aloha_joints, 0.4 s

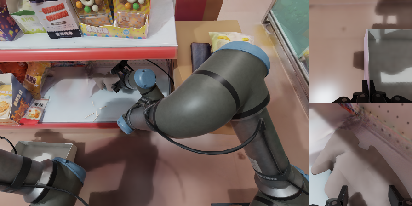R joints -44 -136 -100 11 90 -5, 643 165 201, 51 52 -68, 75 -66 7, 60. L joints -15 -123 -130 -16 79 78, 293 690 64, 21 -6 -98, -5 -100 5, 3. Camera 68 -21 945, 51 0 -86, -2 -100 -1
[-0.256, -2.155, -2.266, -0.288, 1.383, 1.353, 0.04, -0.772, -2.369, -1.749, 0.199, 1.576, -0.091, 0.68]

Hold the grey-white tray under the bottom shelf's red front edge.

[-0.262, -2.128, -2.298, -0.332, 1.366, 1.279, 0.21, -0.732, -2.389, -1.751, 0.256, 1.535, -0.056, 0.68]
